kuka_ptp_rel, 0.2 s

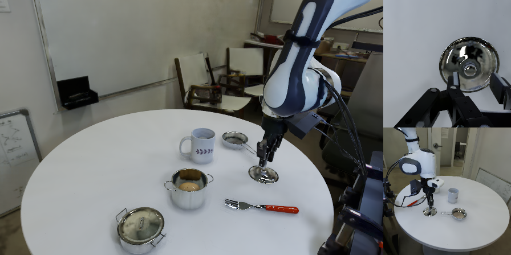R joints -10 36 -3 -139 13 176 -21, 439 -121 51, 0 0 -100, 7 100 0, 44. Camera 241 534 488, 54 -71 -46, -78 -62 5

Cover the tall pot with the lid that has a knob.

PTP_REL {A1 -0.44, A2 1.28, A3 0.36, A4 0.57, A5 0.05, A6 0.75, A7 -0.17}
GRIP(43.8)
